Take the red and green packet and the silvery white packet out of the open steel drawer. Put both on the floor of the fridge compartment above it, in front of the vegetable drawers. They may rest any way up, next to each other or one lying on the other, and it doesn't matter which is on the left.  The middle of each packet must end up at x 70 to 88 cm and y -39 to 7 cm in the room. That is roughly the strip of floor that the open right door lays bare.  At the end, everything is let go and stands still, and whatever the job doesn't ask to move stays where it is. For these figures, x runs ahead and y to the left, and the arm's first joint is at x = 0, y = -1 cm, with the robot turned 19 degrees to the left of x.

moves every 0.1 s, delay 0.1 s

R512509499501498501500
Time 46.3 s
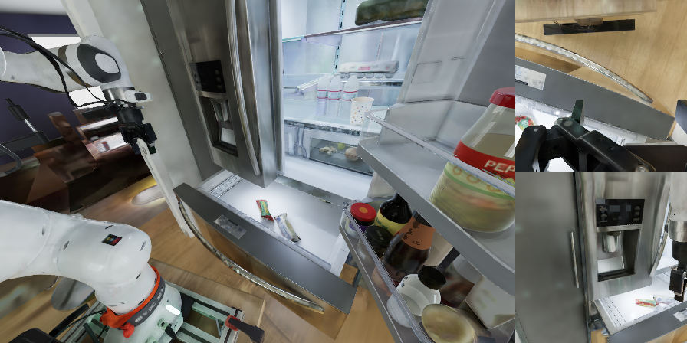C534 R395571391505598483408511537088e399498283

R524517498502496502500
R530521498503495503500
R538524496505494503500
R542525495506494502500
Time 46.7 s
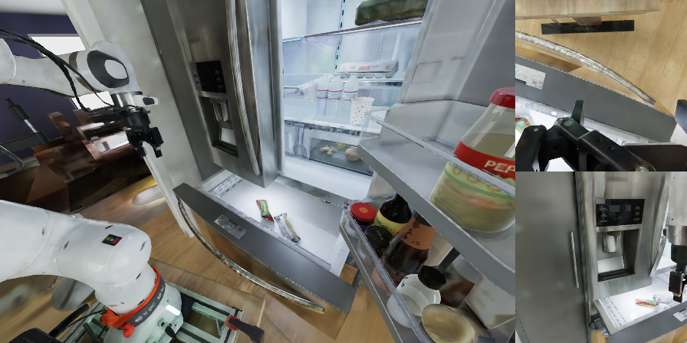C534 R400575391502599483407508535088e400498283

R544525494507493501500
R534518493506494500500
R534519493506494500500
R536520494506493500500
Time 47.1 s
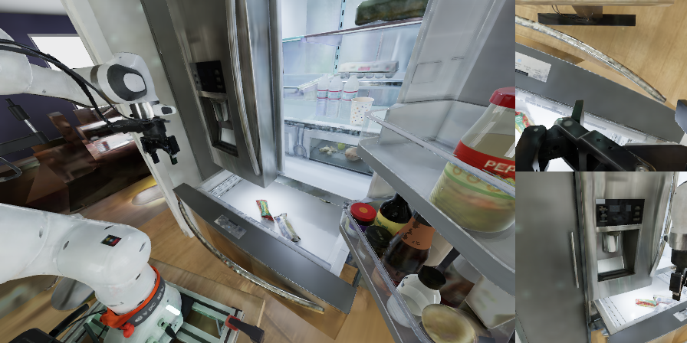C534 R410583390499599487405503531088e401498281

R541523494507492501500
R534518494505494501500
R535519494505494501500
R536520495506493500500
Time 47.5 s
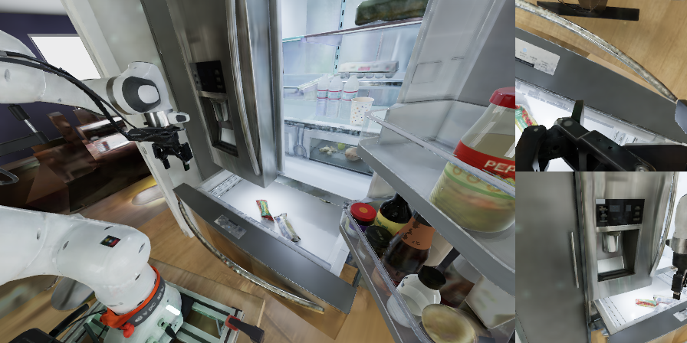C534 R420590390497600491403500526088e401499280

R541523495507492500500
R533518495505494500500
R534519495505494500500
R536520496505493500500
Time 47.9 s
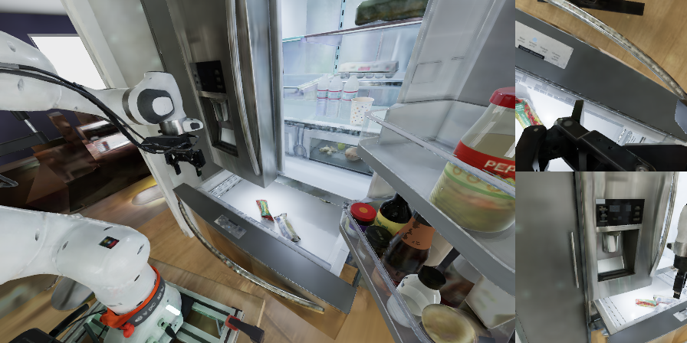C534 R429596389495600495402497521088e402499280

R541524496506492500500
R533520497504494500500
R534522497504494501500
R536523498505493500500
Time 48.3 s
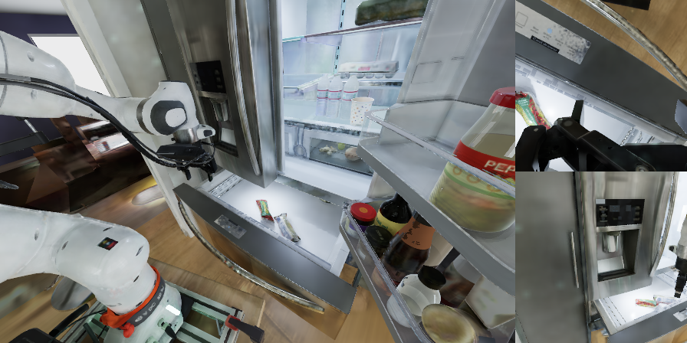C534 R439602388494600499401494516088e404498281

R542526498505492500500
R534521498504494500500
R535522498504494500500
R537523499504493500500
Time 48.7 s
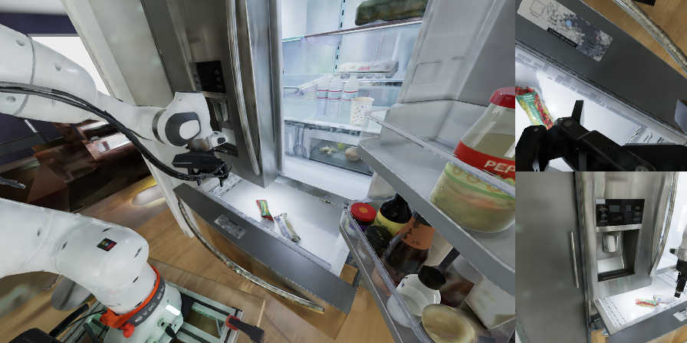C534 R448609387492600503401491511088e407497284

R542526498505492500500
R534521498503494500500
R535523498503494500500
R536524500504493500500
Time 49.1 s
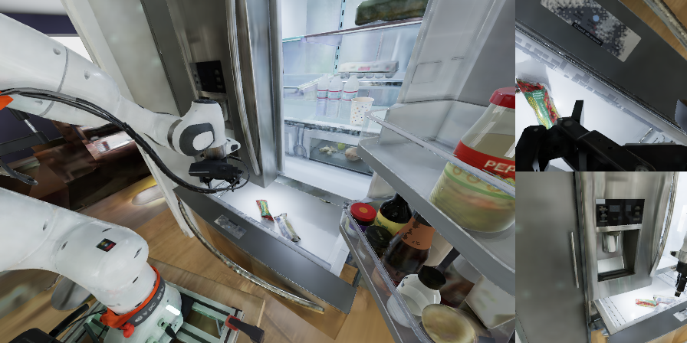C534 R458616386490599506401490505088e410496290

R541526501505493501500
R533520502505495501500
R534521503505495502500
R536522505505494502500
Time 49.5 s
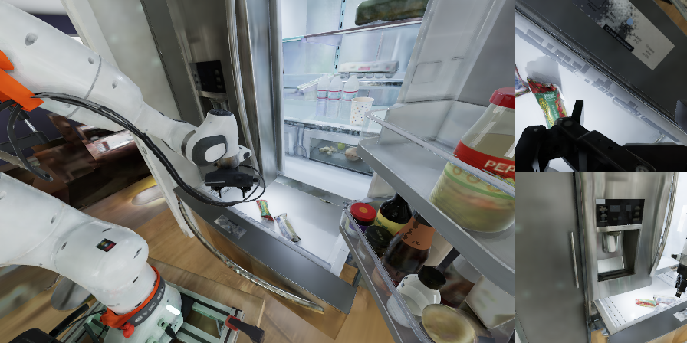C534 R467623384489599509401489499088e415495296

R541525506506493502500
R534520506504495501500
R536522507504495500500
R538523508505494500500
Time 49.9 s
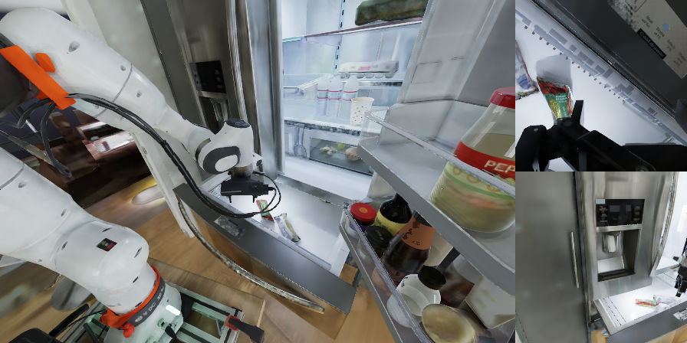C534 R476630383486598513401487494088e420496304

R543526508506493500500
R537521506504495500500
R539523506503494499500
R541524508503494499500
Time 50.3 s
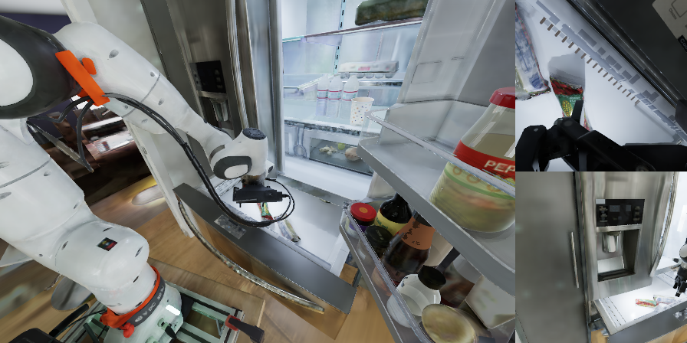C534 R485636383484597516402485488088e424497315

R545527508504493499500
R539522506503495499500
R541524505503494500500
R541525507504494500500
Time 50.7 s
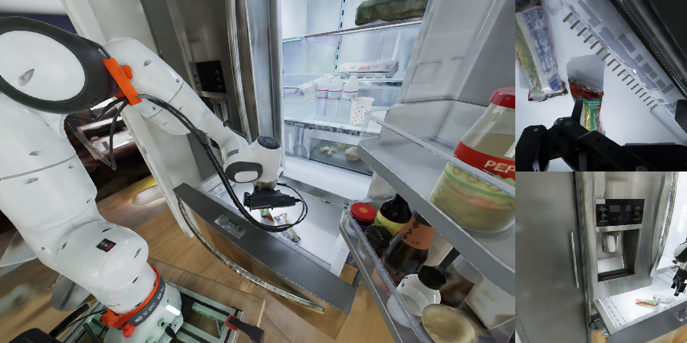C534 R494643384483597518402486483088e429501326

R544527509504493501500
R535521509503494501500
R535524511503494502500
R536526513504494502500
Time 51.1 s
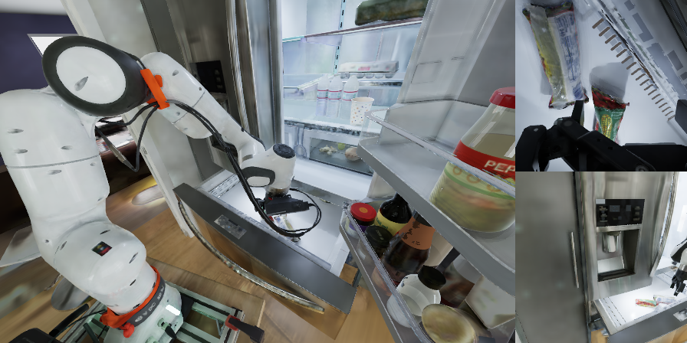C534 R504650384483597519403487478088e436507336

R538528514505493502500
R533524512504494502500
R528524512504495502500
R523522513504496501500
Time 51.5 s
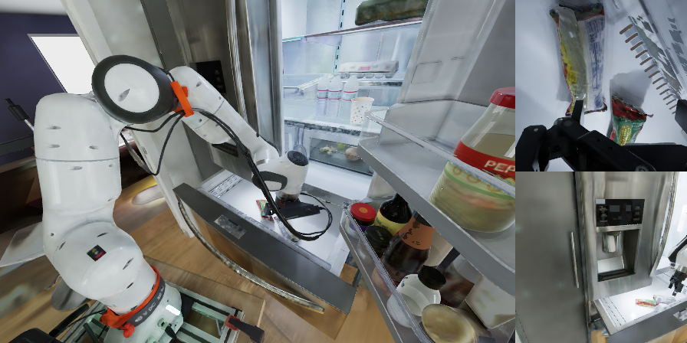C534 R513657385481596520405486473088e443513343

R519520514504497501500
R516517513504497501500
R515514512503498501500
R513510511504498501500
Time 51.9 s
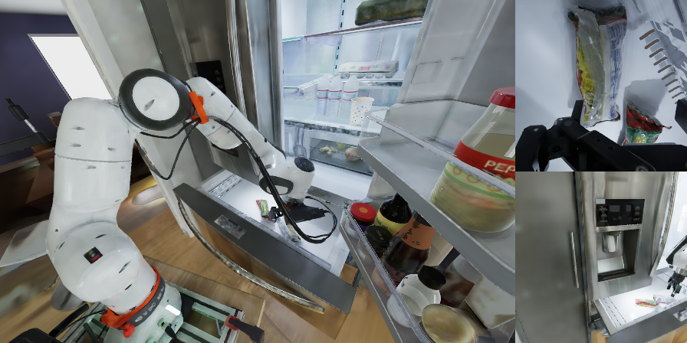C534 R517663387480596520406486470088e447519347

R512508510504498501500
R511507510504498501500
R510507509504498501500
R510507509504499501500
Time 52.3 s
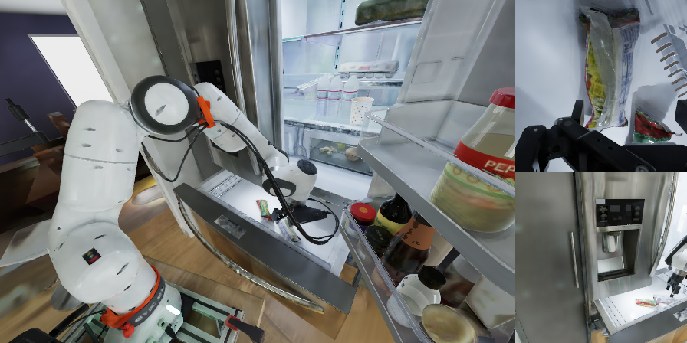C534 R519666387480596520406486469088e450522348

R508504509504499501500
R507502508503499501500
R506500508503499501500
R505498508504499501500
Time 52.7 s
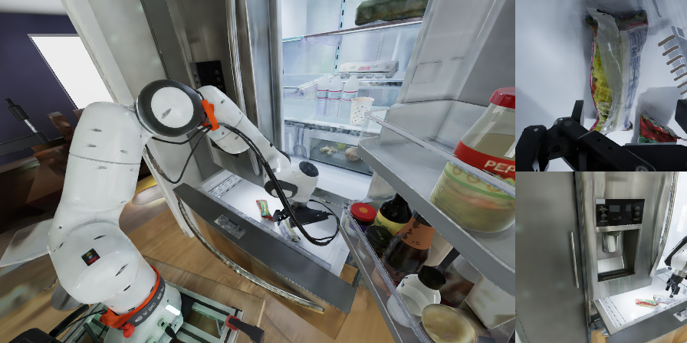C534 R520668388480596520406486468088e451524349

R504498508504499501500
R504498507504499501500
R503498506
R503499504
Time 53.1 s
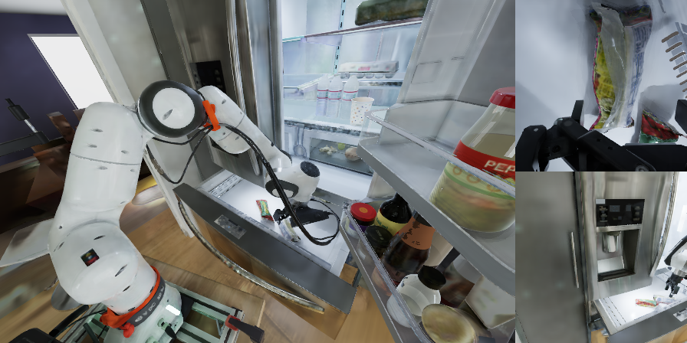C534 R521668389479595522406487468088e452524349

R501500502
hold
hold
hold
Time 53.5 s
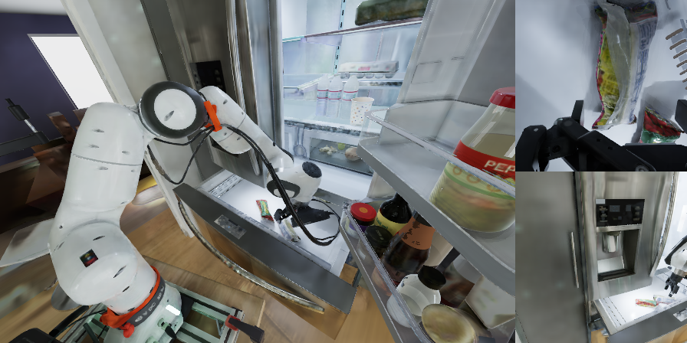C534 R522668390478595523407487467088e453524349

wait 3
R499511501
R498520503499499500500
R498524503
R499526503
R502524503
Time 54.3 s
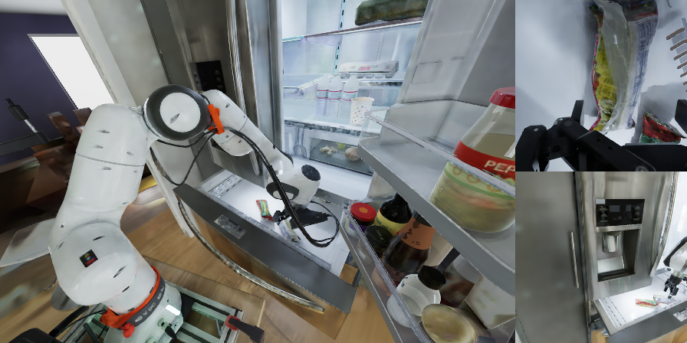C534 R519672391476595523407485466088e454527350

R504520502
R505514502
R505511501
R505510501
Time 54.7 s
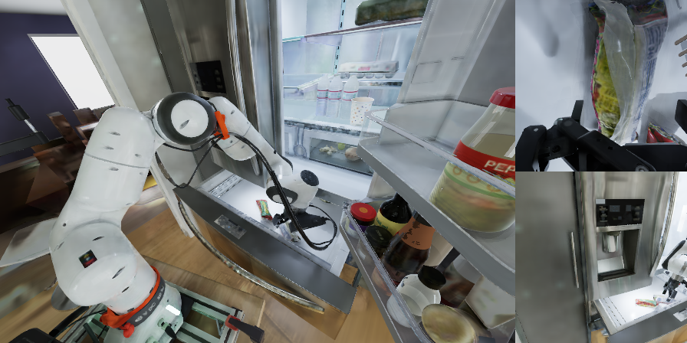C534 R519678391476594522407484466088e455530352

R505510501
R505511501
R505510501
R505509500
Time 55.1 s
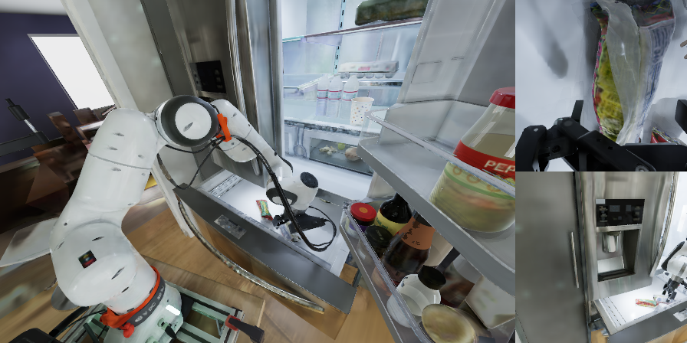C534 R518680392476594522407484466088e456532353

R505507500
R505505500
R505504500
R505503500
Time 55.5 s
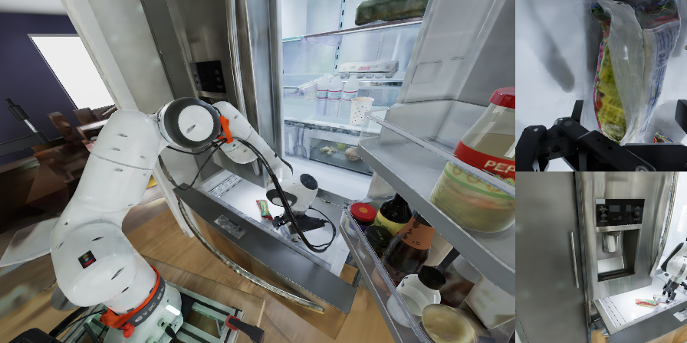C534 R518682392476594522407484466088e457533353

R505502500
R505502499
R505502499
R504502499
R502501499
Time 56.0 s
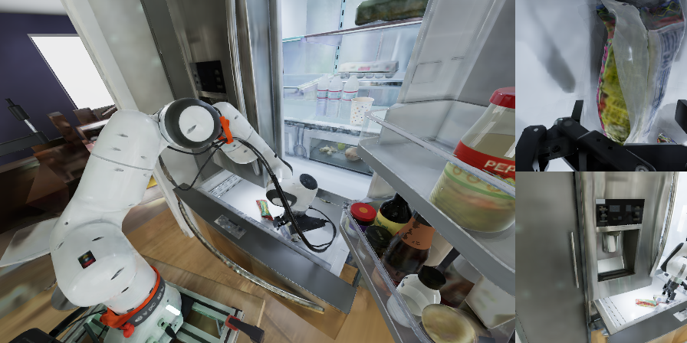C534 R519682392477595522407486466088e457533353

hold
R500500500500500500460
R500499500500500500460
R500499500500500500460
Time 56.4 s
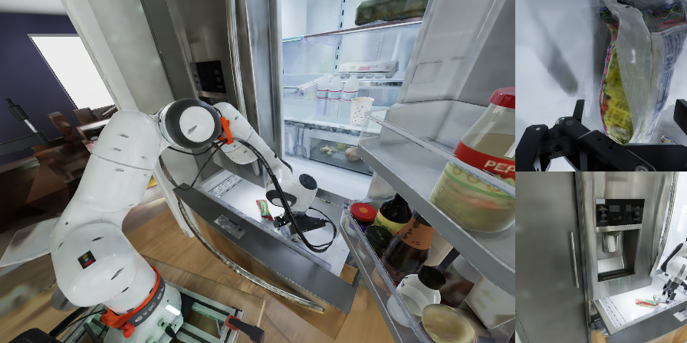C534 R520682392478595522407486466081e457533353

R500499500500500500460
R500499500500500500460
R499500500500499500460
R499500500500499500460
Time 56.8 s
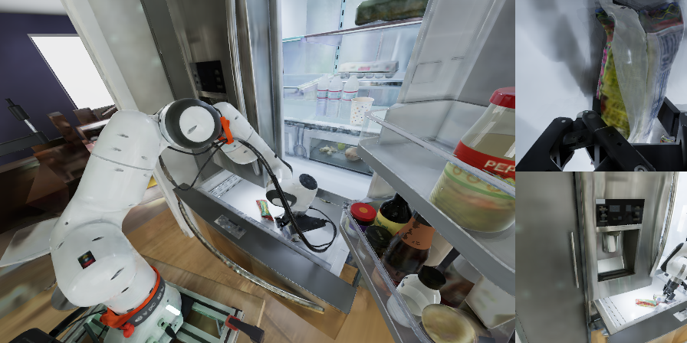C534 R520682392478595522407486466058e457533353

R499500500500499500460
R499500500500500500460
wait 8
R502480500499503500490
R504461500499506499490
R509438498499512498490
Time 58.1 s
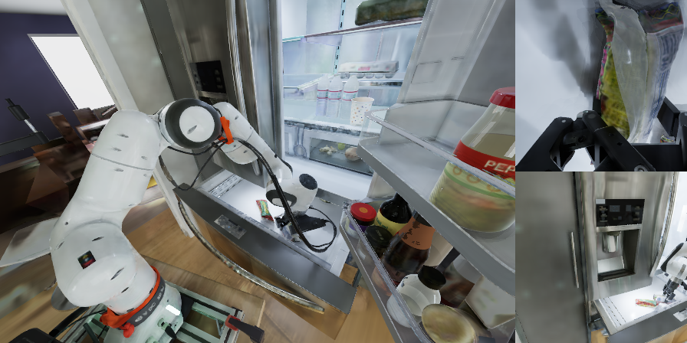C534 R520681392479595522407487467057e456532353

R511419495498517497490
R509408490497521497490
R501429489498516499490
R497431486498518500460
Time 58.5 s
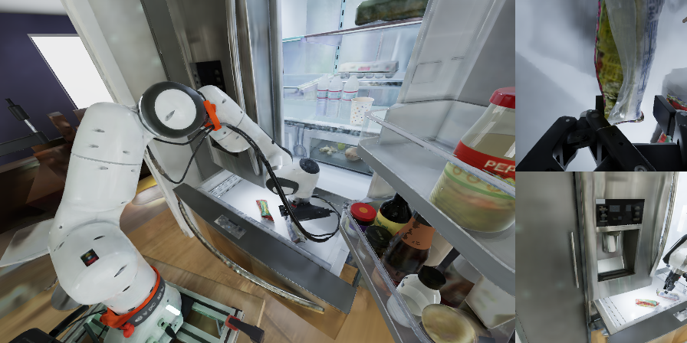C534 R527663394487596526402492481048e451523349

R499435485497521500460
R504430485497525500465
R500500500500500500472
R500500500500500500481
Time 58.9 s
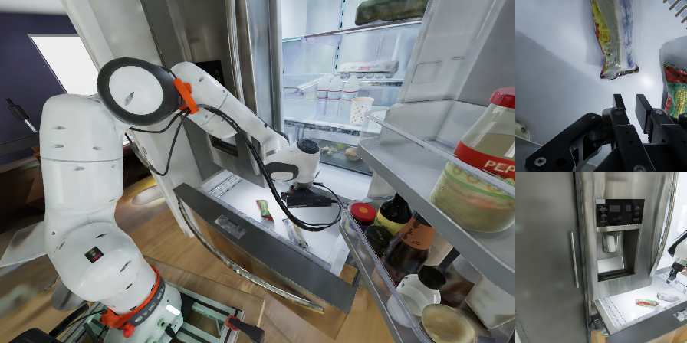C534 R531645393494596528400494500013e444514342

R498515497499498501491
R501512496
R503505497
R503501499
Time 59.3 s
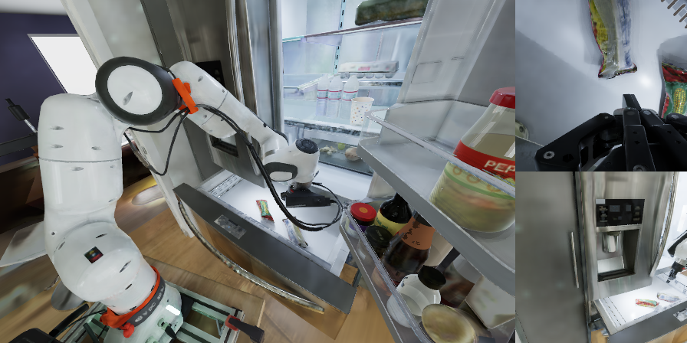C534 R529647393493596527400493499000e444514342

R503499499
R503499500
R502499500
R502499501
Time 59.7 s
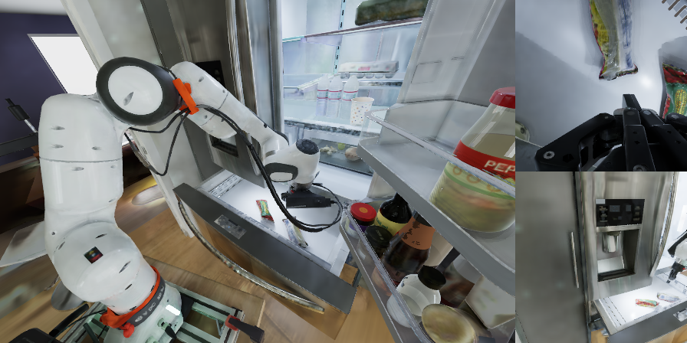C534 R530647392493596527400493499000e444514342

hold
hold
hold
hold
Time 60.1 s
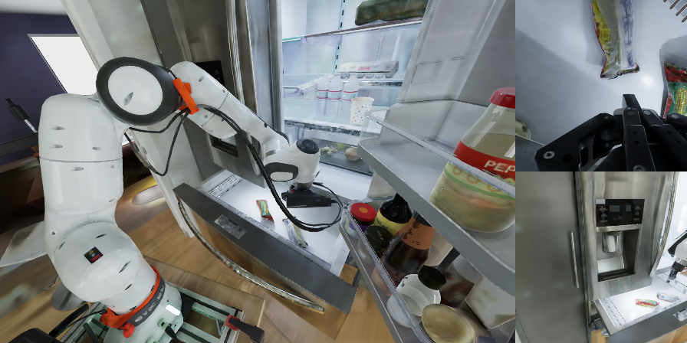C534 R530647392494596528400494499000e445514342

hold
R500514496497497499540
R500528492495495498540
R500541488494493497540
R501545487493492497540
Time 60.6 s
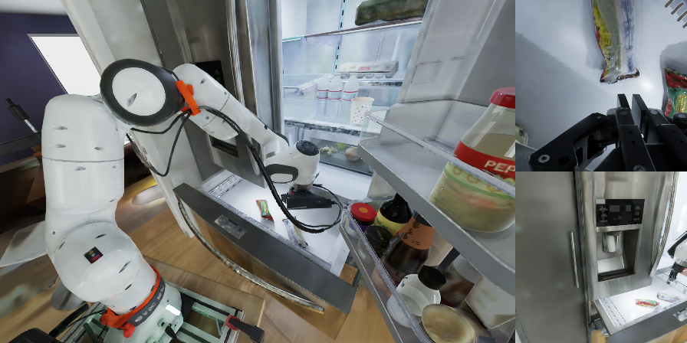C534 R530650391493596526400494496015e445515343

R501543488494493497540
R503528493496495497540
R504522495497496497540
R504516497498496498540
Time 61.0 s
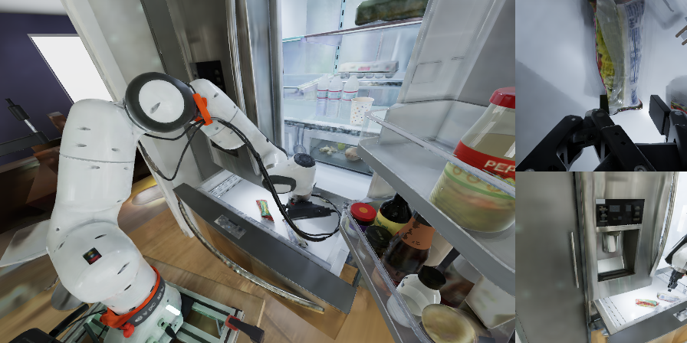C534 R529662387494598519401496490049e449520348

R503515497498496498534
R503514497498497498526
R503513497498497498517
R503511498498498498508
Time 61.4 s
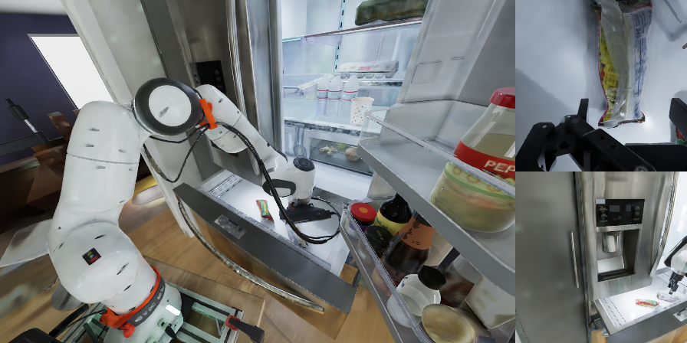C534 R530667386495598517401497487084e450523349

R503510498499498498500
R502509498499498499500
R502509498499498499500
R502506499
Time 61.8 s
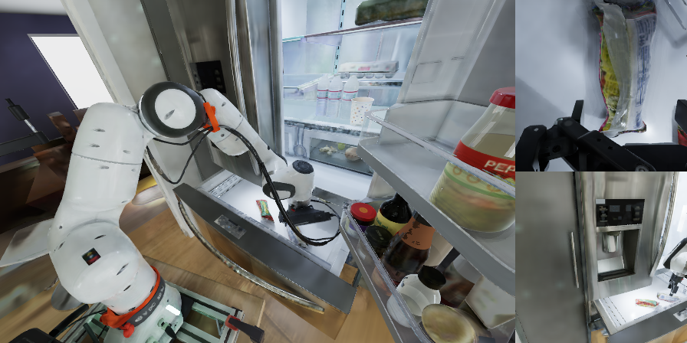C534 R530670385495599515401497485088e451525351

R503504500
R502502501
R502500501
R502500501
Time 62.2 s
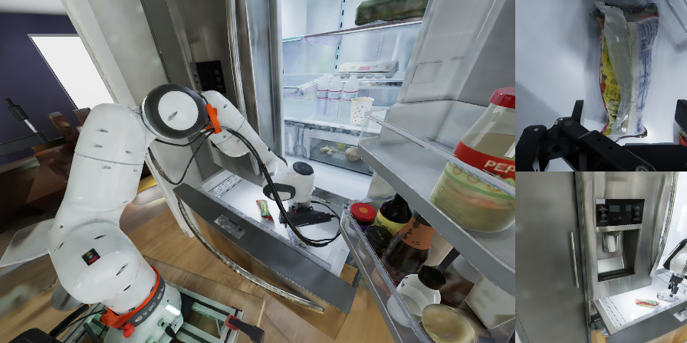C534 R530671385495599514401497484088e452526351

R502499500
hold
hold
hold
hold
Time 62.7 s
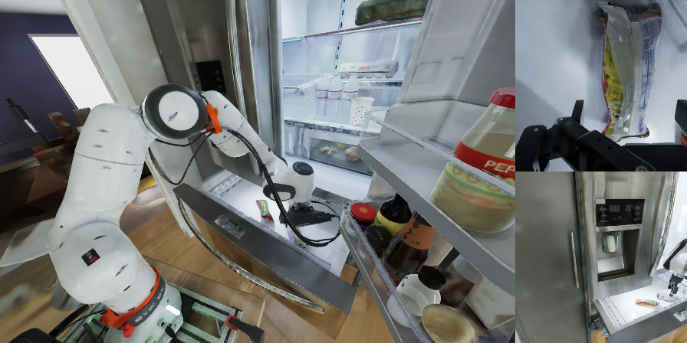C534 R530671385496599515401498484088e452526351

hold
R499509498498497499500
R498517497497495498500
R497523496496494498500
R498522495496495499500
R499519496497497499500
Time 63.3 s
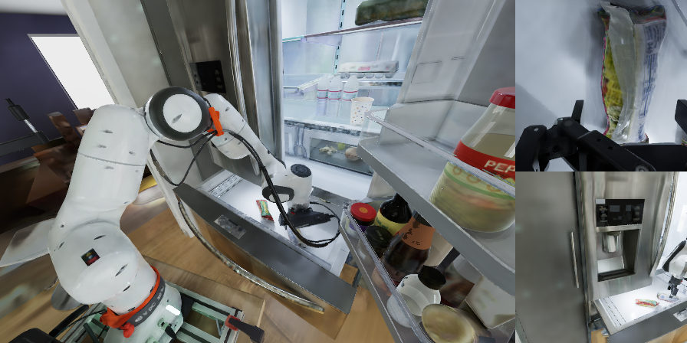C534 R530675385497599513402499480088e453528352

R502516498
R503513499
R503512500
R503511500
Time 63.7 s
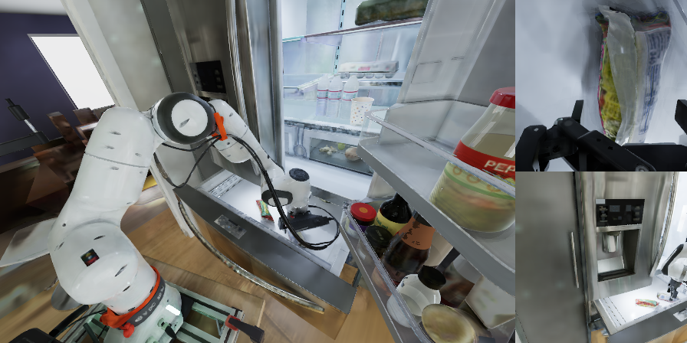C534 R529680384497599511402500478088e454530354

R502511501
R502508501
R502507501
R502506501
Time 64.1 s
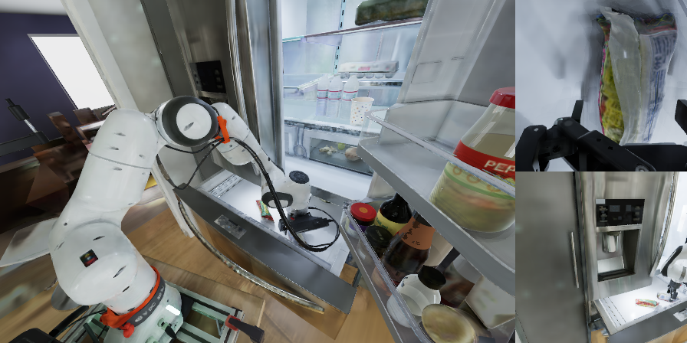C534 R529682384497599511402499478088e455532354

R502505501
R502503501
R502502501
R501502501
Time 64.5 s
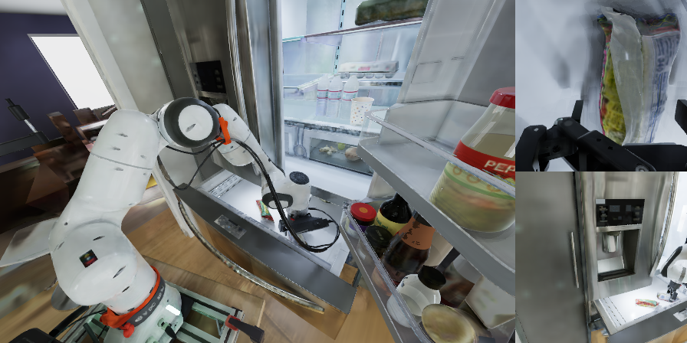C534 R529683384497599510402499478088e456533354

R501502501
R501502501
hold
hold
hold
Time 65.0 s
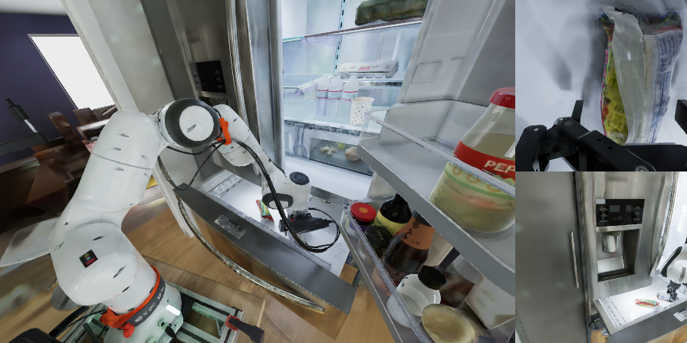C534 R530684384497599511402500478088e456533355

R500499500500499500460
R500499500500499500460
R500499500500500500460
R499499499500500500460
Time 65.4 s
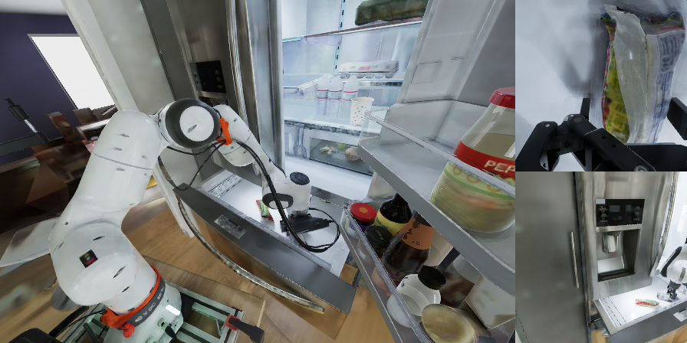C534 R530684384497599511403500478071e456533355

R499499499500500500460
R499500499500500500460
R499500499499500500460
R499500499499500500460
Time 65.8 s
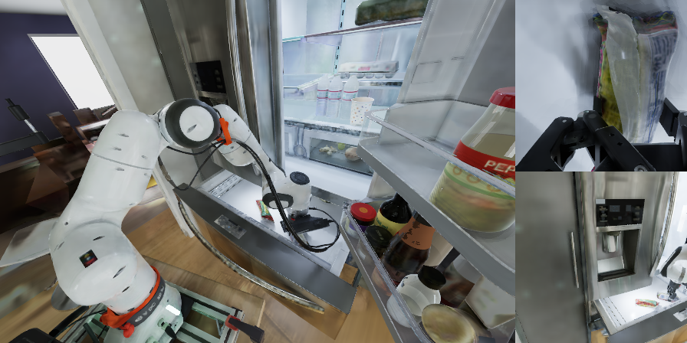C534 R530683385497599511403500478056e456533355

R499500499499500500460
hold
hold
hold
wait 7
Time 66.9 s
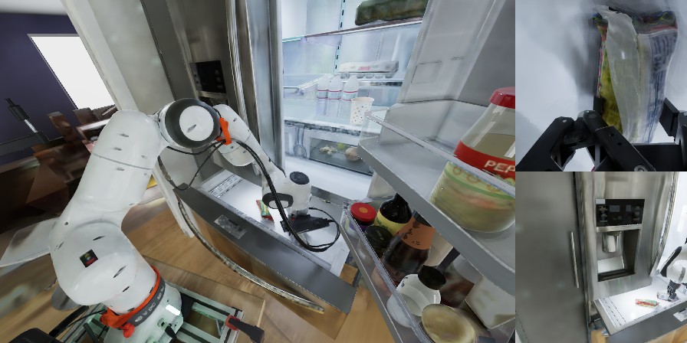C534 R530683385498599511403500477056e456533355

hold
hold
hold
hold
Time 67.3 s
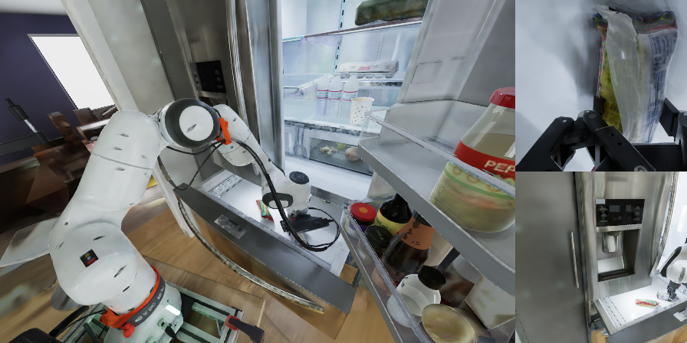C534 R530683385498599510403500478056e455533355

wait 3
R501481499500501500490
R503462500501502499490
R505439500501505498490
R504420503503507498490
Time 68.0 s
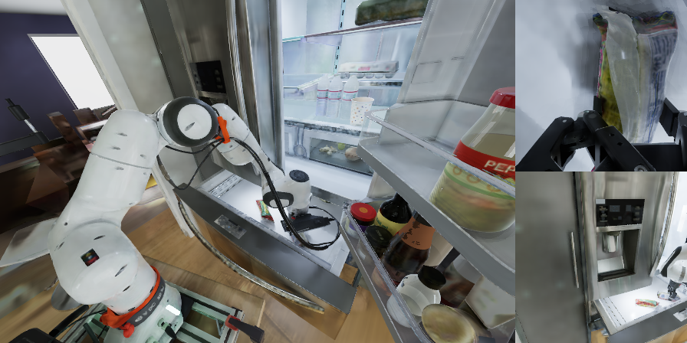C534 R532681384500600508402501479056e454532355

R501409504504509498490
R496429504505507500490
R494430502505507500490
R497430501504509500490
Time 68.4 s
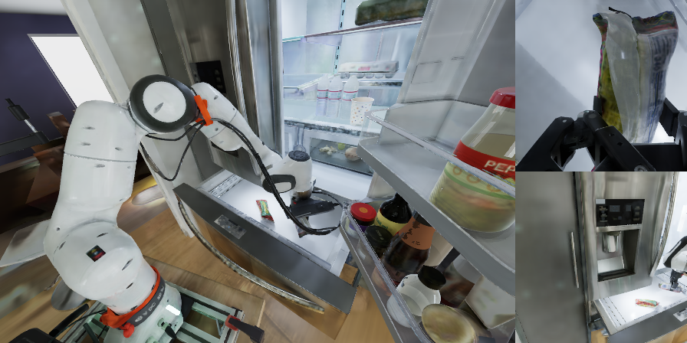C534 R535660385505599509401506486056e447521350

R502423502504511499490
R512419511505513498490
R519420517505514498490
R526435522504514499490
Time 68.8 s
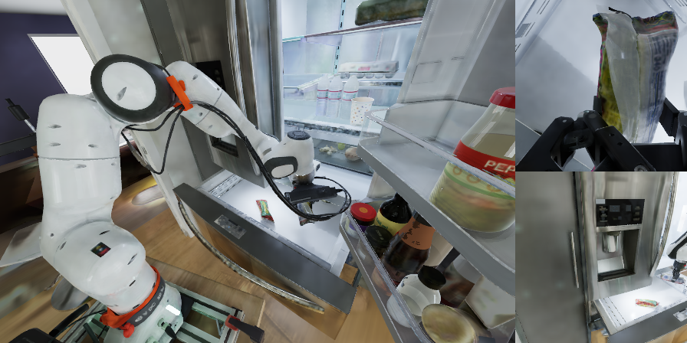C534 R539641385509599510400510497056e441513343

R532450526503513500490
R536463528502512500490
R530476522501508500490
R535483522500508500490
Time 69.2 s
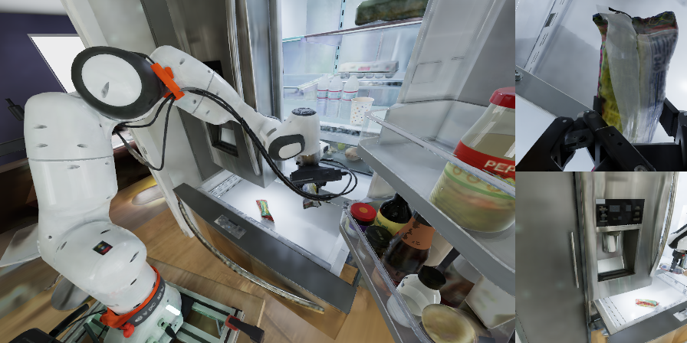C534 R546626391512599512401511511056e439511341

R541487523500509501490
R547487526500510501490
R541489523500507501490
R542490526501507501490
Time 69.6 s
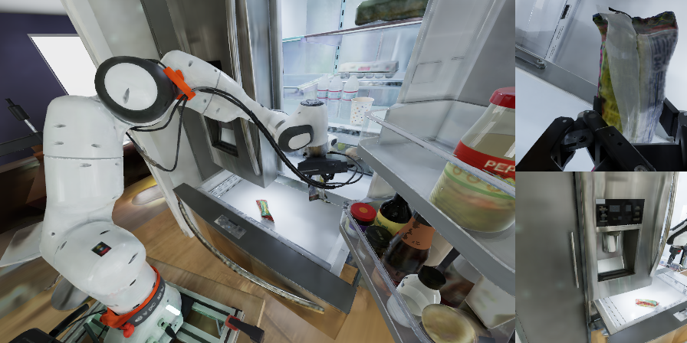C534 R555623396513599510403511520056e443516346

R544491529502508501490
R548491532503510501490
R540492529503507501490
R541498530503507502490
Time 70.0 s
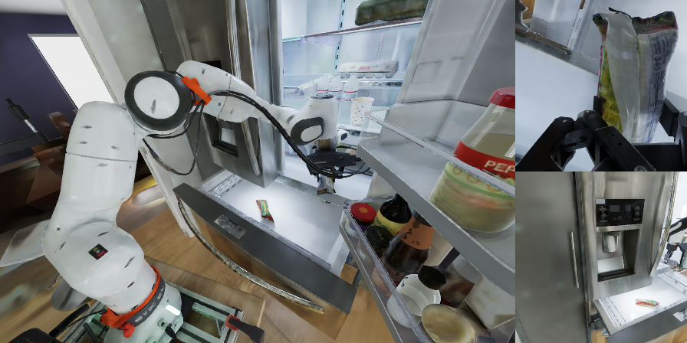C534 R566621400515599507405513529056e449523350

R541502532504508502490
R542504533505508502490
R533503528505505502490
R525509524504503502490
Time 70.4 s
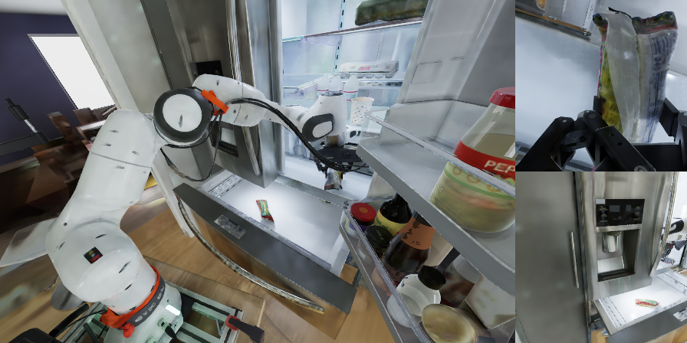C534 R575622406516599506408513537056e456532354

R518512521504501502490
R513513520505501502490
R510509518505500502490
R508507515505500502490
